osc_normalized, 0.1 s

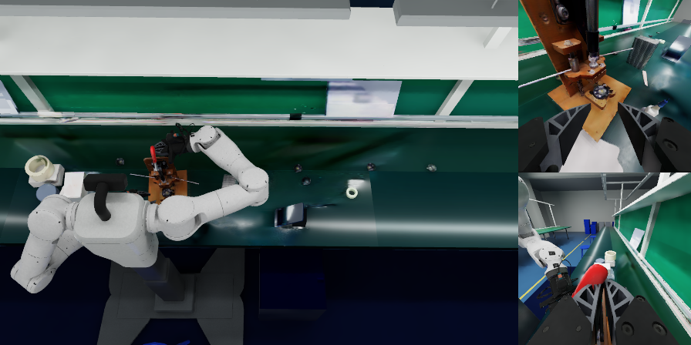R 364 -41 322, -5 96 -27, 100 5 -1, 0. L 247 6 99, 50 -63 -60, -74 -66 8, 53. Camera -487 -469 1817, 45 0 -89, 1 -100 1

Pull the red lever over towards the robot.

[-0.031, -0.003, 0.017, 0.000, 0.000, 0.000, 1.00, 0.000, 0.000, 0.000, 0.000, 0.000, 0.000, -0.20]
